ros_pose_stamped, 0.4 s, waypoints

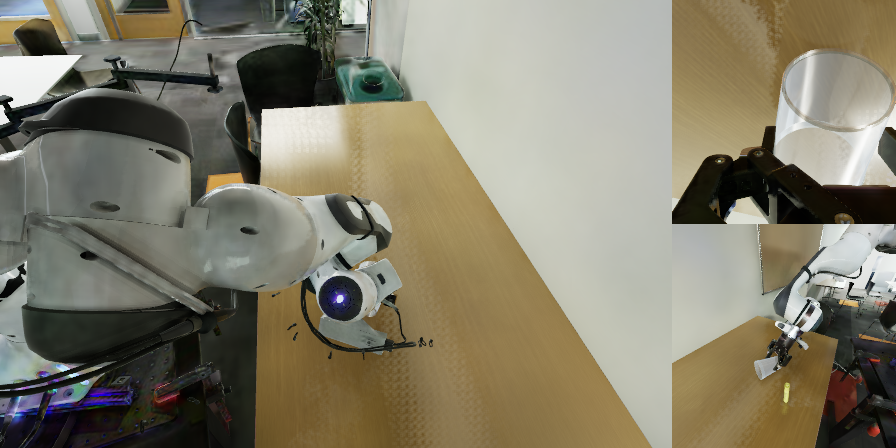R 589 -1 50, 40 48 -78, -76 65 0, 77. Camera 324 -467 798, 25 67 -70, 94 -35 1
pose: {position: {x: 0.5888, y: -0.0011, z: 0.0501}, orientation: {x: -0.394, y: 0.857, z: 0.140, w: 0.300}}
gripper: {position: 0.0767}

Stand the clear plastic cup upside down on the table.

pose: {position: {x: 0.5963, y: 0.0070, z: 0.0504}, orientation: {x: -0.395, y: 0.857, z: 0.140, w: 0.300}}
gripper: {position: 0.0762}
